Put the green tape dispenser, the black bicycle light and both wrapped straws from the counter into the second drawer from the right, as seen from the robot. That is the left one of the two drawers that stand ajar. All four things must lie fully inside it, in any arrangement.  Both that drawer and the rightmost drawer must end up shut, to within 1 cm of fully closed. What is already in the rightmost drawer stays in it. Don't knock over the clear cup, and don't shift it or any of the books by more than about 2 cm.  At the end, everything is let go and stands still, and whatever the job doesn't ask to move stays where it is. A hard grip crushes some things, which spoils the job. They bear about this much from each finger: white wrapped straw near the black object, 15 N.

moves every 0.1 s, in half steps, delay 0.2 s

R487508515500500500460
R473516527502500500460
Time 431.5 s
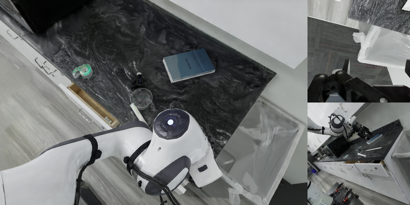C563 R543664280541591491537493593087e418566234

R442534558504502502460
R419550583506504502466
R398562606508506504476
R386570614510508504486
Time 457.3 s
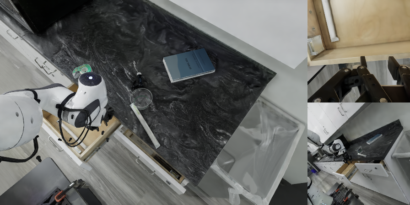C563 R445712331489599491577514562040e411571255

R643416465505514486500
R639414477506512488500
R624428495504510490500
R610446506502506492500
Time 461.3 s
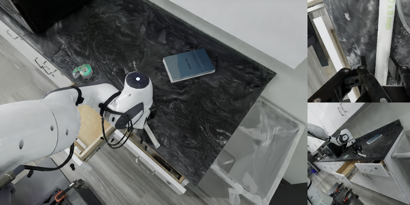C563 R487705331498600497585503552040e421576257

R508516510506500498467
R508516508506500498467
R506516508504500498470
R504514506504500500480
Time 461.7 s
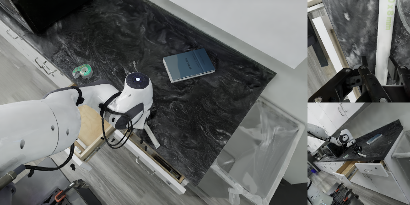C563 R487705332499600498585502552027e421576257

R502510504502500500490
R502504504
R500488502
R498472502
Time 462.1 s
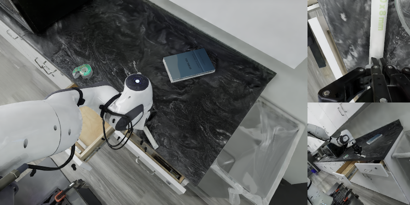C563 R488707332500600498585501552007e421576258

R498452502
R498432502
R496428500
R494432496
R494450494
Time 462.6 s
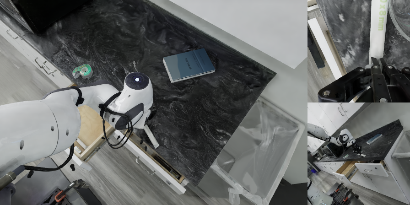C563 R488702333501600500585500552007e420575256

R494466492
R494478492
R494484492
R494484492
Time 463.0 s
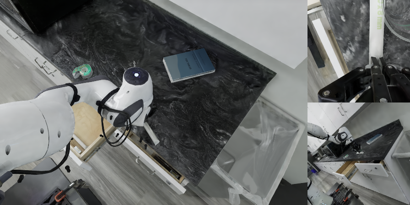C563 R488698333501600500585499552007e419574254

R494484492
R496484494
R500486496
R500490498
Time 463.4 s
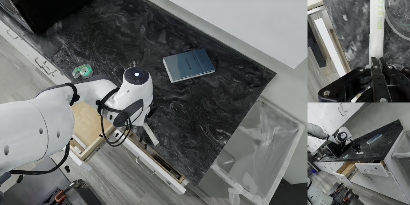C563 R488697332499600499585501552007e419573254

hold
hold
R502504500
R502504500
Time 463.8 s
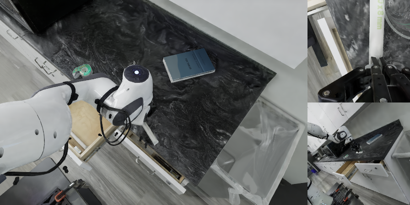C563 R487695332499600499585501552007e418573253

R502504500
R502504500
R502504500
R502504500
R502504500
R502504500
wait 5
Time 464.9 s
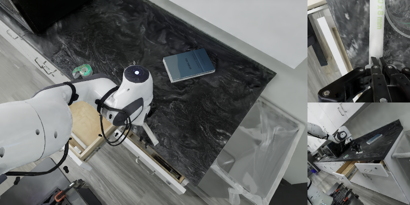C563 R487696332499600498585502552007e418573253

hold
R480492503
R458482504500498500500
R410488509500494502500
R366494513498494502500
R330508516498492504500
R314518517498490504500
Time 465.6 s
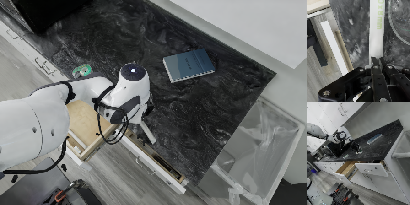C563 R480696334498600498584502554007e416572253

R315526519498488502500
R320530517498486502500
R325532518498486502500
R329534520498484504500
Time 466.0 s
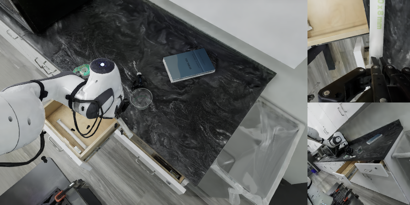C563 R453701340496600495580507560007e409570254

R333538522498484504500
R335542524498484504500
R347568520498486504500
R356594515498488506500
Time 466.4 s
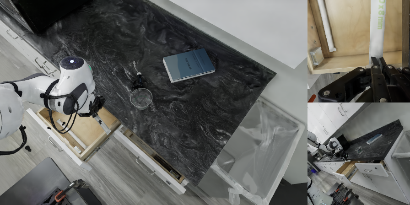C563 R426706344494599492573510568007e404571257

R382618504498488506500
R402632498498490506500
R428630491498494504500
R444622490498496504500
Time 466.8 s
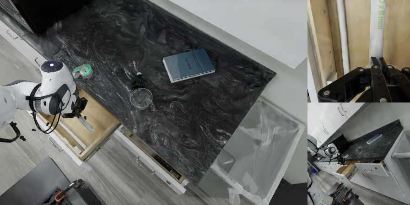C563 R406720346492599489566513574007e402576265

R458602492
R466586495500498502500
R474564501
R478550503
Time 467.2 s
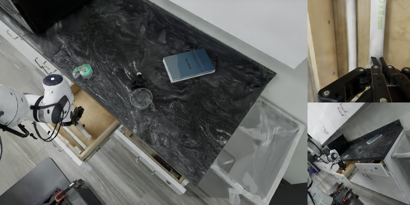C563 R399738343491599487564516575007e402583275

R484528507
R488514506
R492502508504500500518
R494498508504500500518
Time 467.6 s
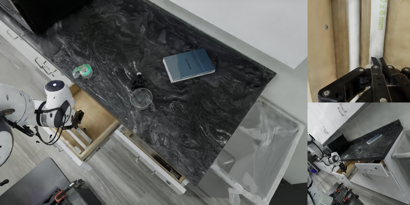C563 R397744342490599487563516576007e402587278

R494498506502502500515
R492498504502502500506
R494498502
R496500502
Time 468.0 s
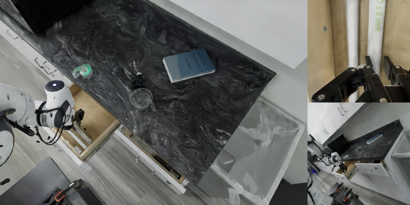C563 R397744343490599488563516576025e402588279

R498500500
hold
hold
hold
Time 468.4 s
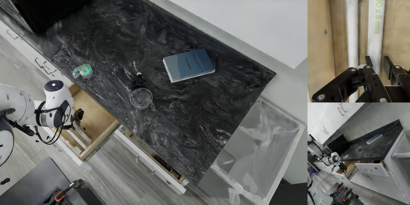C563 R396744344490599488564515575025e402588279

R502476510502494500500
R503450520502488500500
R508404544504472500500
R512364560506456502500
R519334573508438502540
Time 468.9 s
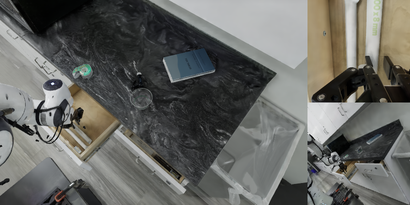C563 R396740347491599490561513578025e402586277

R523322581508424502540
R527330587508414500540
R528344595508410500540
R530374613506408500540
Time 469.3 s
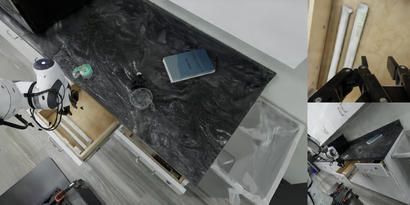C563 R398716361495600494532507595046e402580271

R535400631504408498531
R541436649502412498522
R546468662502418500512
R544508653500434502500
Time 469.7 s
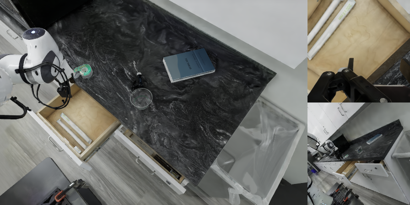C563 R403697378500600499488501599084e403581271

R541534639498448502500
R530546609496462502500
R519544585496472502500
R508528556496482502500
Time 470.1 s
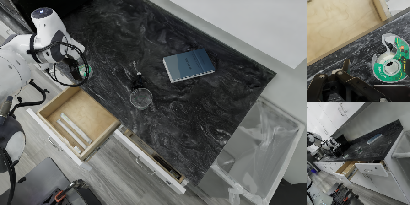C563 R410698397502600501461500592087e407592281

R499512532496488502500
R497498516496490502500
R494492508496490502500
R496490504496492502500
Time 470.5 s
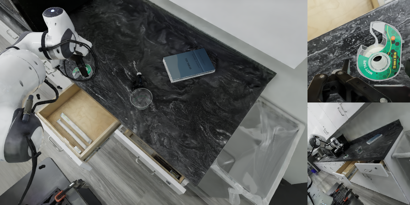C563 R411702404501600501458500591087e408601287

R496492502496492500500
R496496502496494502500
R496500500
R496504500
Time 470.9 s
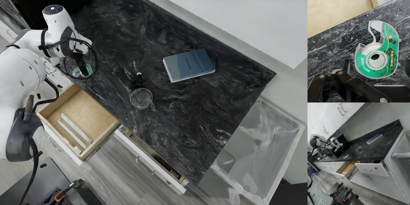C563 R411701404501600499455501589087e408602288

R498504500
hold
hold
R498496498
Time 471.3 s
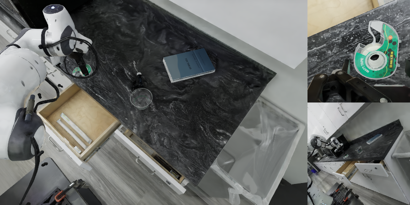C563 R411702405501600499454502589087e408603289

R498496498
hold
hold
hold
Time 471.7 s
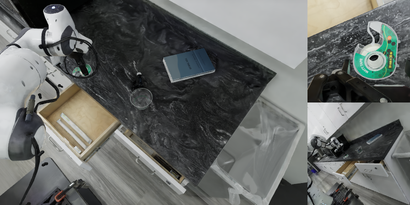C563 R411701405500600499454501589087e408604289

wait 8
R502510498500494498500
R502522500500490498500
R502532500500490498500
R502540500500492498500
R502540502
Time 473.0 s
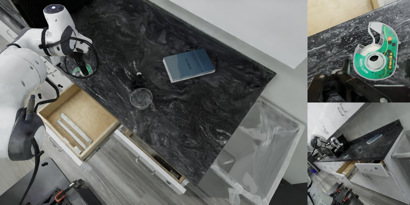C563 R410702404500600498451502587087e408604289

R504538506
R504530508
R504524510
R506520510506500498460
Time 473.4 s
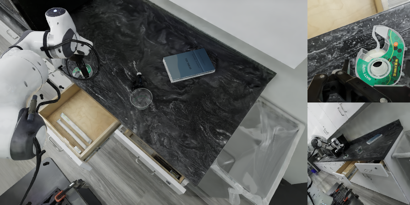C563 R410705403500600497450503586087e408605289

R506516512506500498460
R506516510506500498460
R506514508504500498460
R506514508504500498460
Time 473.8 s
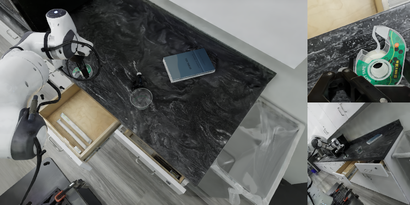C563 R410706403500600497450502586071e408605289

R504514506504500498460
R504500504504500498460
R504484502
R502464498
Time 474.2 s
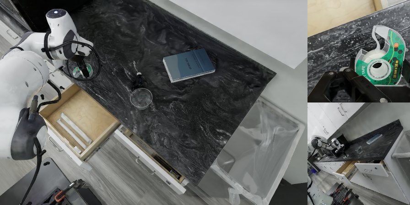C563 R410706404500600499450501586071e408605289

R502444496
R502436496
R500434492
R498448488
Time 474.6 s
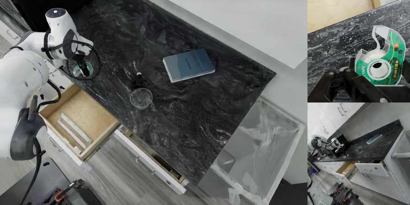C563 R411703406500600501450499587071e408604289

R495464486
R493476486494500500490
R493480486494500500490
R493482486494500500490
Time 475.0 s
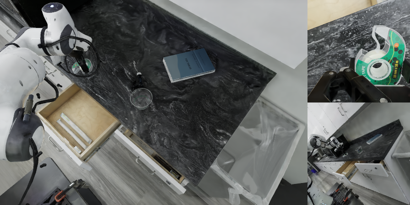C563 R412699406501600502450499587071e408602288

R493480486
R494480490
R498484494
R500490498
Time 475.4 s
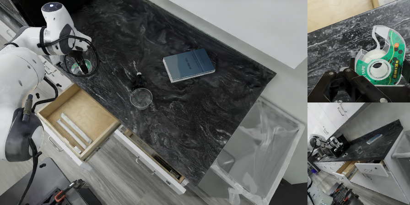C563 R411698404501600500450501586071e407602288

hold
hold
R500504502
R500504504
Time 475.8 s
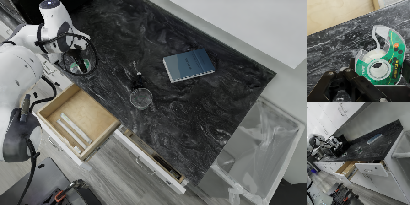C563 R411696404501600499449502586071e407601287

R498504504
R498504504
R498504504
R500504504
R500504504
R500504504
R500502504
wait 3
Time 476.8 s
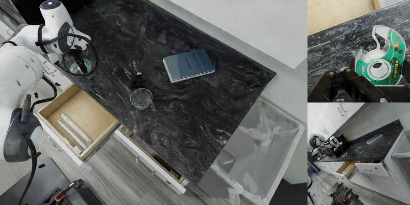C563 R411697404501600499450502586071e407601287

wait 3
R495490480
R491480460
R479474411500498500490
R471468367
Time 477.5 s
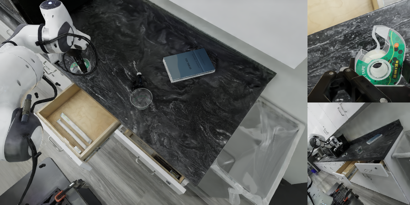C563 R410696404501600499450501587071e407599286

R470470327500496498490
R473476299
R493496296500498500490
R513516303500498500490
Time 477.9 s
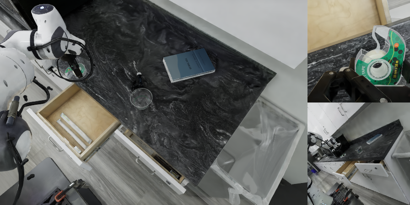C563 R405694390501600499448501585071e407588277

R536550331
R551576356502496500490
R556610382502494502490
R558636400504492502490
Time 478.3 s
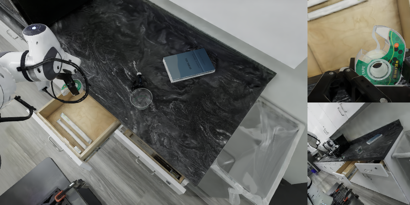C563 R408699368501600498447503585071e407577266

R555646418504492500490
R550650432502492500490
R542638446502492500490
R536624457502492500490
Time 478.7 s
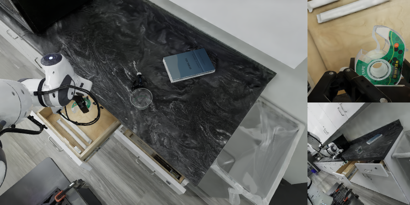C563 R416720356501600498446502584071e411579267

R533604465502494500490
R529588471502494500490
R523566477504494500490
R521552483504494498490
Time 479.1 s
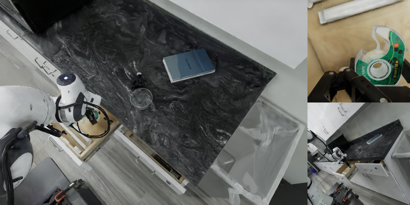C563 R420737351500600498445502583071e416587274

R518530489504496498490
R516514491
R512502496502496498516
R512498496502496498516
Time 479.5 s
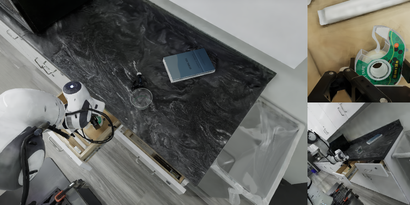C563 R421744350500600498444501583071e418591276

R512498494502496498516
R510500492502496498510
R508500492
R504500492
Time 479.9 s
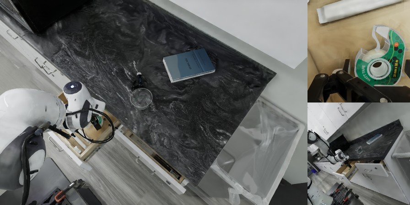C563 R422744350500600499444501583087e418591277

R500498490
R498498492
R498496494
R500494496
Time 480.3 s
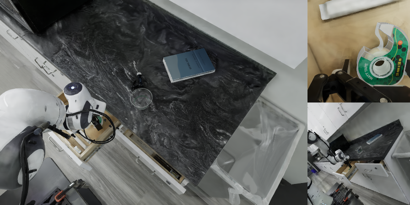C563 R423744350501600499443501582087e418591277

R500494498
R500494498
R500494498
R500496498
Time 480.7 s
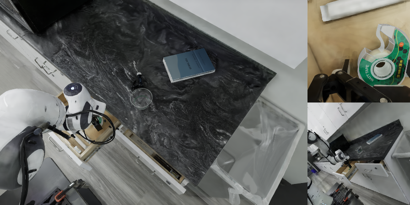C563 R423744349501600500443501582087e417591277

hold
hold
hold
hold
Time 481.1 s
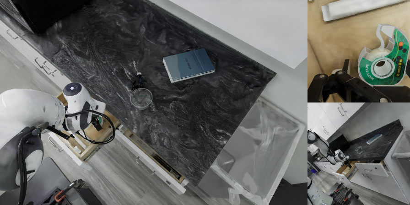C563 R423744349501600500443501582087e417590276

R502472498500496500500
R506444498500492500500
R512392496500482500500
R516352491498472500500
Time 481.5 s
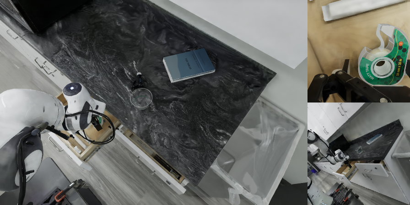C563 R423742350501600500442500581087e417588274

R526322491498462500463
R536308491498454498463
R548312502498446498465
R559324514498442498476
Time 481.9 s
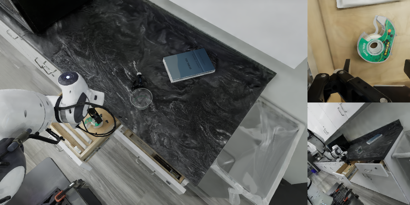C563 R426719351501600501429500570074e415578263

R573362539500442498486
R586396563500444498500
R605440592498442500500
R620472616498440502500
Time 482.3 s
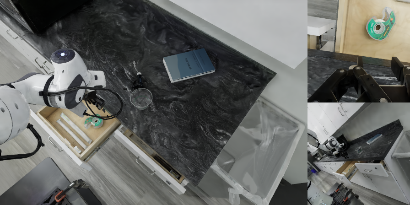C563 R436694354504600503411502546049e413571254

R635496637498440502500
R650514649498440502500
R654528650498446502500
R656534650498452500500
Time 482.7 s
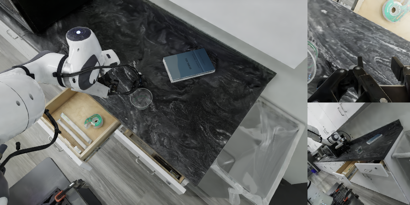C563 R452687369503600504401503516049e420578259

R643544635498464500500
R627552621498472500500
R600554594498482498500
R581554573498490498500
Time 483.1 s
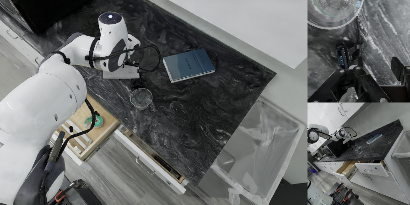C563 R470690386501600505400502493049e431595272

R560540548
R547526530
R539514517
R534508507498502494500
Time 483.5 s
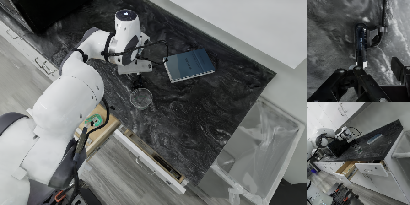C563 R476696394500600505401501487049e434609280

R532506503498502494500
R530508499498504494500
R528508503
R522502505
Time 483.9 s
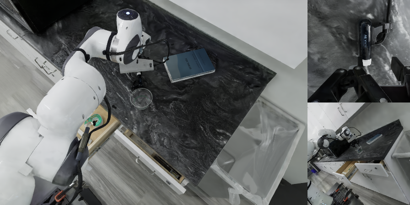C563 R477697394501600504401502486049e434612282

R514496505
R506492504
R500492502
R498494500
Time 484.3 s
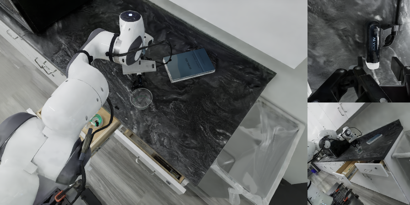C563 R480698395502600504401503487049e434615282

R496496500
R498498498
hold
hold
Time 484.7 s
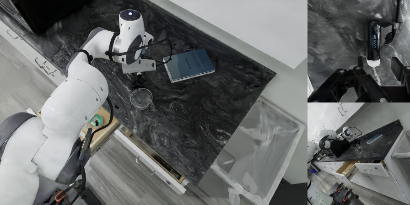C563 R480697396503600504401503488049e434615283

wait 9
R504514500
R506530502
R506542502
R504552504
R502550508
